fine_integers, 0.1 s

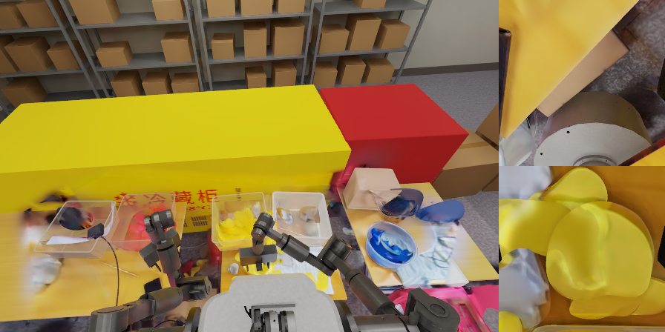R 376 4 69, 0 0 -100, -7 100 0, 94. L 400 425 132, -6 0 -100, 68 -74 -4, 94. Camera -106 33 1266, 70 -1 -71, -4 -100 -3
37600,378,6948,1174,-31388,-77,9367,40013,42525,13233,-29037,-11310,789,9378

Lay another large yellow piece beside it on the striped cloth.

37854,886,5916,1593,-31360,-70,9399,40011,42544,13227,-29046,-11314,775,9377
